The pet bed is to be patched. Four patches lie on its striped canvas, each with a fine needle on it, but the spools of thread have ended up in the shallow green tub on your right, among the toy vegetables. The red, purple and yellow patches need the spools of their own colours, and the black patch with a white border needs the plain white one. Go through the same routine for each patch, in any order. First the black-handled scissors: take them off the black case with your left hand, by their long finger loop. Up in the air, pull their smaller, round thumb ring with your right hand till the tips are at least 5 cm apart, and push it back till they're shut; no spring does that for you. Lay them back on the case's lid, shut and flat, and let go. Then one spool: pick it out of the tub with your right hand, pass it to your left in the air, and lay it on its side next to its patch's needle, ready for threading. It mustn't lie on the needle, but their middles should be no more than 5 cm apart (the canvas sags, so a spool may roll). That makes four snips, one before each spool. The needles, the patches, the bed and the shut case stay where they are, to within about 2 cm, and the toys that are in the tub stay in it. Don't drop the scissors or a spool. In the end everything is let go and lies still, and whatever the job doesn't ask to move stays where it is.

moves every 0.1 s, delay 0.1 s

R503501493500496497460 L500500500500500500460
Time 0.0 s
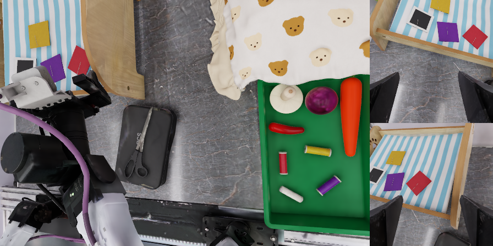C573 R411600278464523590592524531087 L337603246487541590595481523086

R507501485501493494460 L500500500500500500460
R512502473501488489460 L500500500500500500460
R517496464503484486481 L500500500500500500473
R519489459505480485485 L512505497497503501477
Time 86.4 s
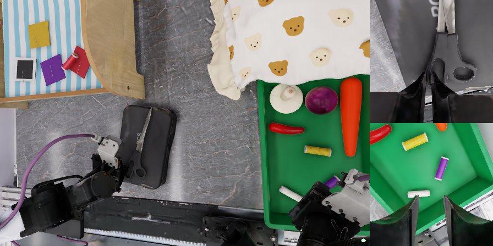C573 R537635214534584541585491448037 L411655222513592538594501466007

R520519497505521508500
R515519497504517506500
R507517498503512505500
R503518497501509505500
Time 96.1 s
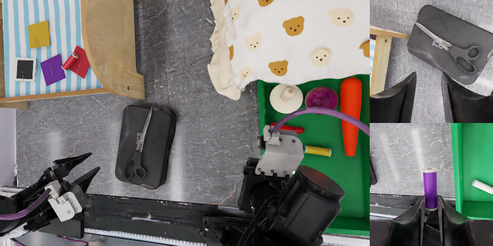C573 R499629224478591535596527491019 L414616232557570543526534410036

R454484507499487515490 L511494503510521498500
R458484506499488514490 L510496502509519498500
R455484507499487515490 L510495503510520498500
R454483507498486515490 L511494502511522498500
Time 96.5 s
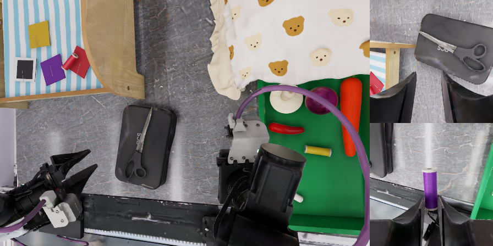C573 R489628226465589529593536503019 L415614233563567539513541410036

R457483506499487514490 L510496502509520498500
R455482506498486515490 L510495501510521498500
R454481506498486516490 L511494501510522498500
R458482506498487515490 L511495500509520497500
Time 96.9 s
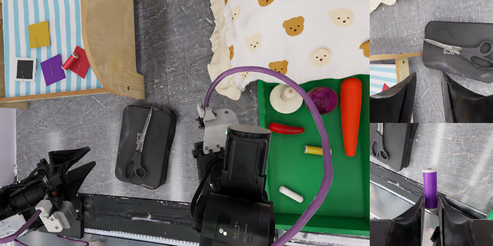C573 R477625229451585519587546518019 L416612234569564533496549413036

R454482506498486516490 L511493501510521497500
R453481506498486516490 L511491500510522497500
R457480507499487515490 L511491500509520497500
R454479508499486516490 L511490500510521497500
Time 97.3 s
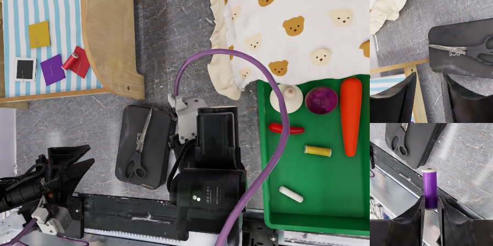C573 R465623231441580507578556528019 L417610235574562526482555419036

R454479509499485517490 L512488500510522497500
R458480508499487516490 L512489500509520497500
R454480507499485517490 L511489500507518497500
R454479506499484518490 L511493498506517498500
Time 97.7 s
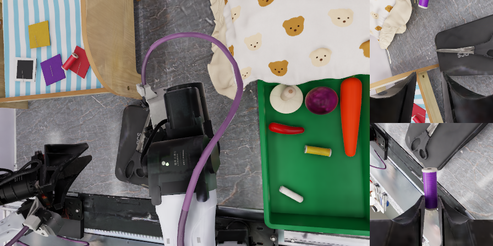C573 R455621234433574497569563536019 L417607236578560520471562427036

R458479506500485517490 L510496498504515498500
R460479505500485516490 L509498497503511498500
R465480502500487515490 L508500497501508498500
R468479502500487514490 L507501497500505499500
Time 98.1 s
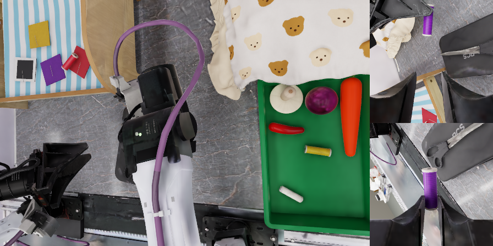C573 R444620237427567486556571543019 L419606237580558514464566435036

R472481498499488513490 L507501497499504499500
R480483497498491511490 L506501498498503499500
R484484495498493510490 L506501498498503499500
R485483495498494509490 L504500499
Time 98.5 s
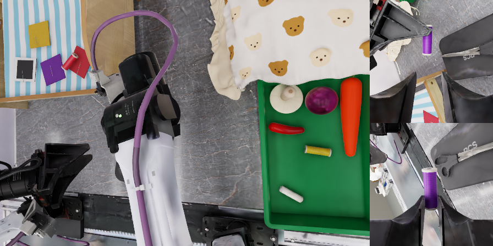C573 R436618239424561478545574549019 L420606236581558512462567436036

R485483495498494509490 L502499499
R484484496498494509490
R486485495498494509490
R486485496498494508490
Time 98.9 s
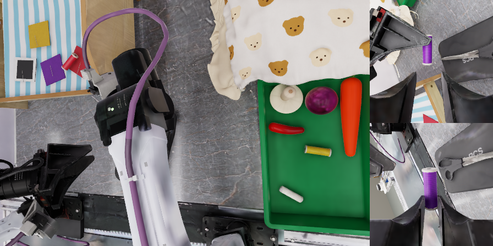C573 R432617240423558475541576551019 L420606235581557509461566436036

R488484495498495508490
R490485495498496507490
R493486493498497507490
R495486494498498506490
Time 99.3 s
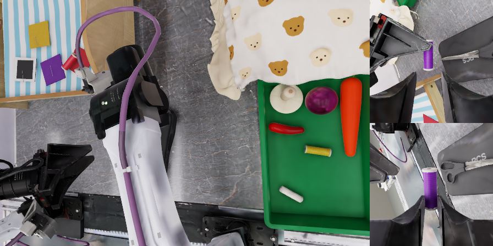C573 R430617240423557472538577552019 L420606235581557509461566436036

R495486494498498506490
R495487494498498506490
R496488495499498505490
R497492496499499503490
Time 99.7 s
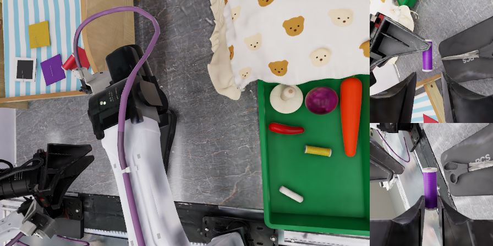C573 R430615240421554471535578551019 L420606235581557509461566436036

R498495498
R499498499
hold
hold
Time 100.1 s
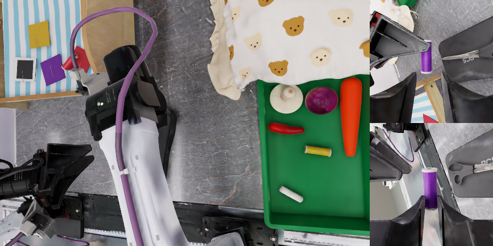C573 R429613239420552469532580551019 L420606235581557509461566436036

hold
L504505505501499500500
L507508508
L510511510501498501500
L509510509
L509509509
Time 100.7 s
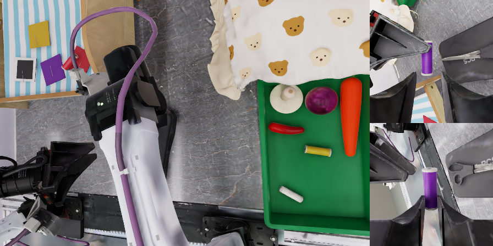C573 R429613239420552469532580551019 L422607237581558510461566436036

L508506508
L508506508502498500500
L508507508
L509507508502498501500
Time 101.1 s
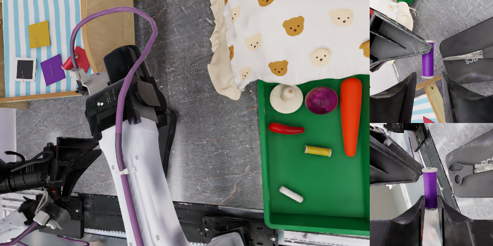C573 R429613239420552469532580551019 L423609239580559511461566436036

L509508507
L508506505
L507502503
L505500502
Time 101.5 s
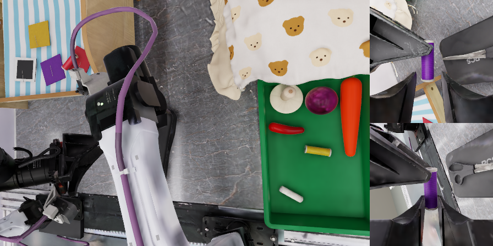C573 R429613239420552469533580550019 L424612241579560512460565435036

L505500501
L505500501
L504500500
L502501500
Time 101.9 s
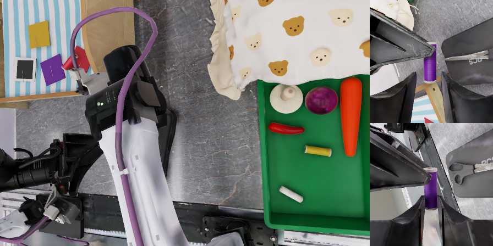C573 R429613239420552469533580550019 L425611241580559513461566436036

hold
hold
L499502500
L499502499
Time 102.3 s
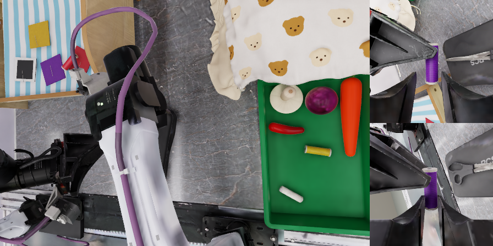C573 R429613239420552469533580551019 L426611241580559513461567437036

L499502499
L499502499
L499502499
L499502499
L499502499
L500502499500500500472
L500502499500500500472
L499502499499500500479
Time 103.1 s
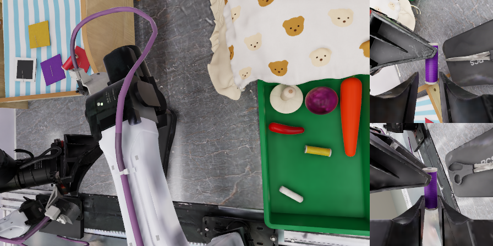C573 R429613239420552469533580551019 L426611241580559513462567436029

L501499501501500499490
L501499501501500499490
L501499501501500499490
hold
hold
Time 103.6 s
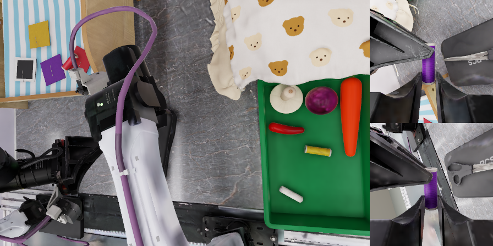C573 R429613239421553470533579551019 L425612241579559513461566436019

hold
hold
hold
R500500499499500501514
R500500499499500501511
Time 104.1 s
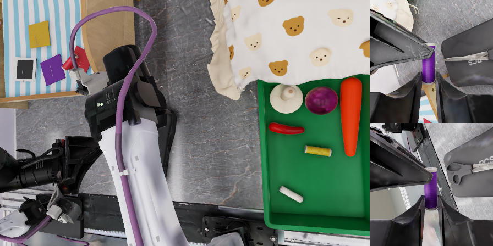C573 R429613239421553470533579552019 L425612241580559513461566436019

R500500499499500501509
L499501499
L497503498
L497503498
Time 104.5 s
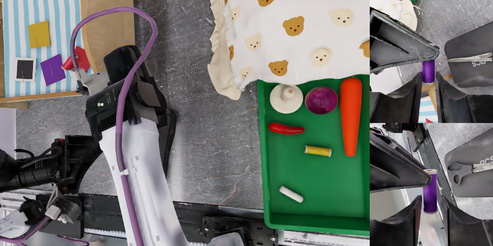C573 R429613239420553470533579551029 L426611242581557514463568437019

L497503498
L498503498
R505496502502499500500 L498503498
R510492503504498499500 L498503498
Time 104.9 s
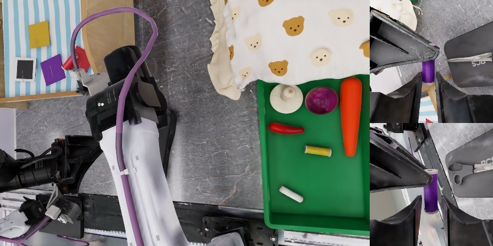C573 R429613239420552469533580551029 L426611241580558514462568437019

R513489500510496499500 L487499502498499501490
R515487498515494498500 L476495505
R515490493521492497500 L464494511495495501490
R514491488525491495500 L457493515494492500490
